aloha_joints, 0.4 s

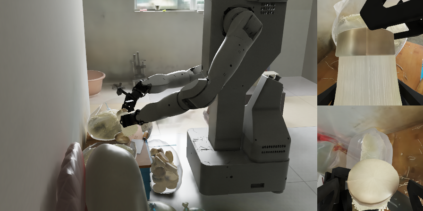R joints -5 -24 23 92 -74 -35 -1, 595 -57 217, 57 70 -43, 20 -62 -76, 89. L joints 46 40 -89 -83 52 -4 7, 580 -1 172, 46 -78 -42, -86 -50 -1, 66. Camera 552 1806 921, -8 -94 -34, -100 9 0
[0.806, 0.696, -1.554, -1.455, 0.914, -0.076, 0.121, 0.74, -0.090, -0.421, 0.405, 1.598, -1.294, -0.617, -0.018, 0.99]

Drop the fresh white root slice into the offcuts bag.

[0.806, 0.696, -1.554, -1.455, 0.914, -0.076, 0.121, 0.45, -0.114, -0.419, 0.427, 1.562, -1.297, -0.600, -0.004, 1.00]
